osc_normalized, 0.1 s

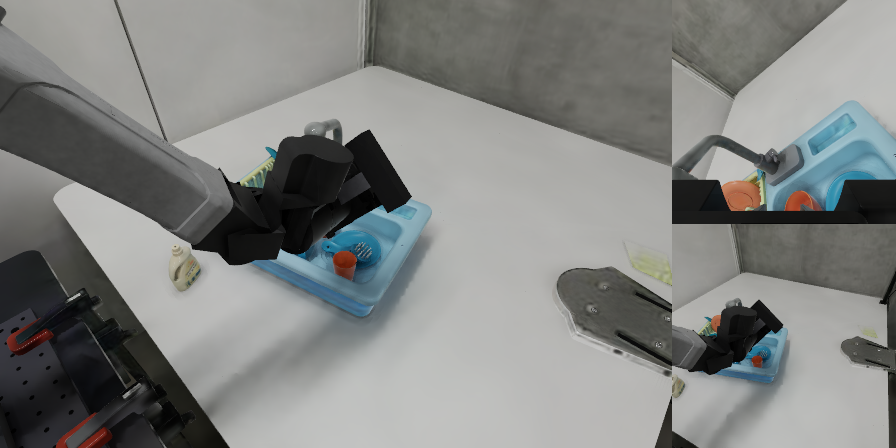R 542 -78 207, 91 29 -30, 2 -74 -67, 29. Camera 214 -394 568, 53 51 -68, 70 -72 0

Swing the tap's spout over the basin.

[0.029, -0.008, -0.028, 0.086, 0.067, -0.026, 0.42]
